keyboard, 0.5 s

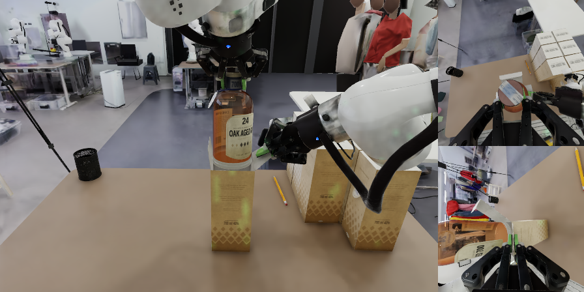R 109 312 603, -70 61 37, 65 76 -3, 3. L 33 143 621, 9 77 63, 99 -2 -13, 34. Camera 580, 0 43 90, 100 0 0

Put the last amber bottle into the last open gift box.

R> x3 L> f12 s1 x34
